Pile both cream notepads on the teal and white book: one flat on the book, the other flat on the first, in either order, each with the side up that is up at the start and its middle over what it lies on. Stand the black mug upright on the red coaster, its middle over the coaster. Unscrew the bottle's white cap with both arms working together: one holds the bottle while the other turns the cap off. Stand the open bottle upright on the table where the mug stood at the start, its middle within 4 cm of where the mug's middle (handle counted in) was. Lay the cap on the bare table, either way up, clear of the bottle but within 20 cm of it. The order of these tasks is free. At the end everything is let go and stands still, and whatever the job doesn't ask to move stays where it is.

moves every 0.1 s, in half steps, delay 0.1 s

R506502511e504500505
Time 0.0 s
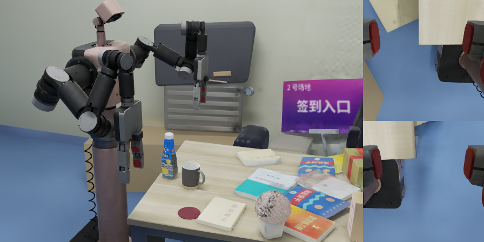C520 R454677599501600500466500406105e424624588 L525675799497600500467499406105e512622827

R522512537507498502500e514504514 L498500494
R543524571512496504500e528506530 L498500494
R561532601513496506500e541506547
R573540622513494506500e548504561
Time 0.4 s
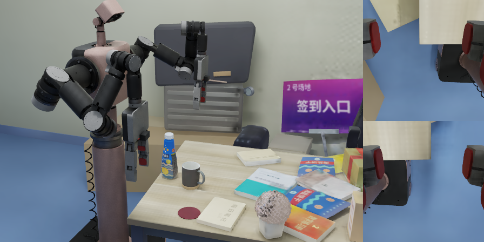C520 R461680611499600506468505405105e428625593 L525675800497600500467499406106e512622827

R581546634510494503500e550504573
R585550639504492500500e551502586
R588554636499488496500e547496594
R587552626495488491500e540492596
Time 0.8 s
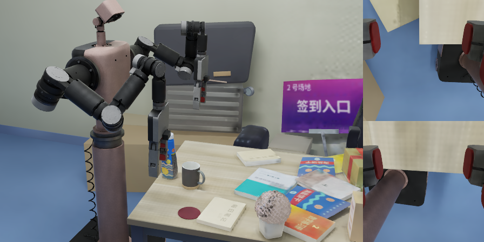C520 R479690640498599511474510404105e438625609 L525675799497600500467499406106e512622827

R586546611489488487500e531488597
R585536599487484483500e524482594
R580524584487484481500e516482584
R566514565487486481500e508484569
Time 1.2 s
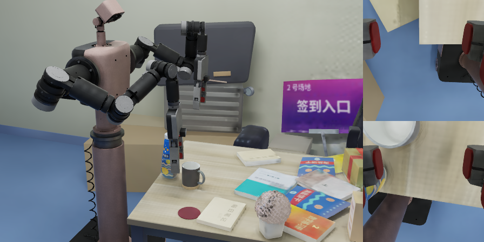C520 R498699664507600504485505401105e445622629 L525675799497600500467499406106e512622827

R551506547490488484500e504488552
R530502525495494491500e502492529
R512502509e500496511
R504502499
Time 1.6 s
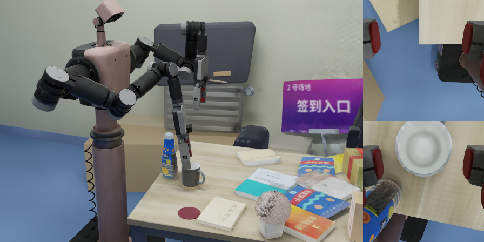C520 R507700673516599499492501400105e446619639 L525675799497600500467499406106e512622827

R503502497
R503502497
hold
R503502497
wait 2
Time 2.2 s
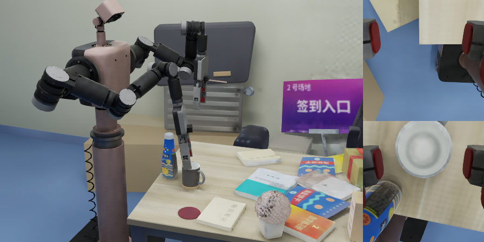C520 R507700673517599499492501400105e446619639 L525675799497600500467499406106e512622827

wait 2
R503512501
R504522500
R504526500
R504528500
R504522500
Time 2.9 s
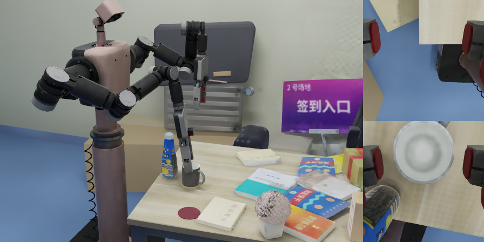C520 R509704673517599499492501400105e445621639 L525675799497600500467499406106e512622827

R504522500e495518515
R504526500e493522515
R505524502
R505522502
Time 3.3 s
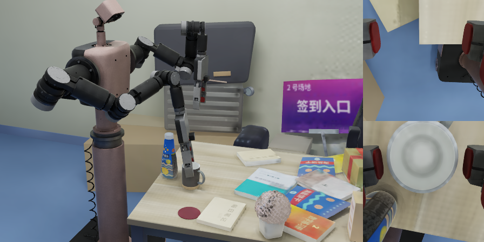C520 R510710672517599499492500400105e445624641 L525675799497600500467499406106e512622827

R503520501
R503516501
R502506499500500500460
R500500500500500500460
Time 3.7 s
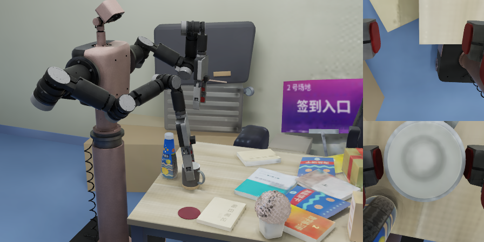C520 R511713673517599499492501400088e444625641 L525675799497600500467499406106e512622827

R500500500500500500460
R500500500500500500460
R500500500500500500460e497508510
R500500500500500500460e497508510
